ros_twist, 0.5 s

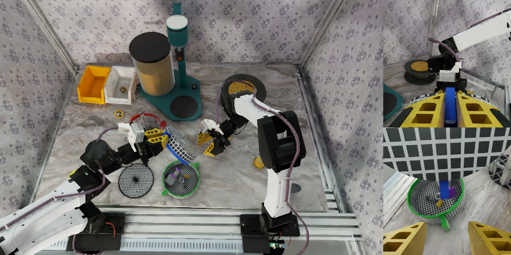R 252 -76 112, -47 75 -47, 88 42 -21, 41. L 218 50 271, 50 -87 1, -85 -49 20, 9. Camera -84 -49 877, 48 2 -88, 1 -100 -2

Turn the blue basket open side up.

right_twist: {linear: {x: -0.036, y: -0.162, z: -0.013}, angular: {x: -0.45, y: 0.12, z: -1.16}}
right_gripper: {position: 0.042}
left_twist: {linear: {x: 0.186, y: 0.091, z: 0.037}, angular: {x: 0.24, y: 0.23, z: 0.41}}
left_gripper: {position: 0.000}
